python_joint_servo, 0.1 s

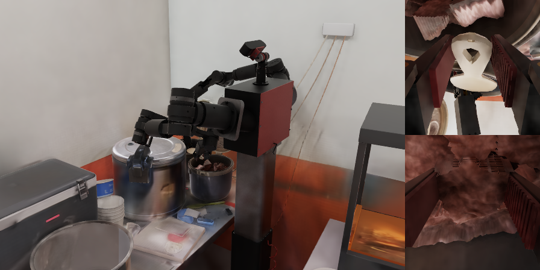R joints -18 74 133 21 -37 65 -26, 544 -329 108, -18 -23 -96, 68 -73 5, 51. L joints 8 91 13 -102 -20 75 62, 336 -116 229, 55 -46 -70, 55 83 -12, 31. Camera -763 1386 1045, 55 -76 -34, -81 -59 0
right.servo_j([-0.307, 1.288, 2.327, 0.371, -0.651, 1.138, -0.449])
right.gripper.move(0.051)
left.servo_j([0.140, 1.592, 0.235, -1.781, -0.351, 1.312, 1.075])
left.gripper.move(0.031)

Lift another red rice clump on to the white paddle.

right.servo_j([-0.291, 1.286, 2.317, 0.385, -0.657, 1.141, -0.435])
right.gripper.move(0.050)
left.gripper.move(0.000)
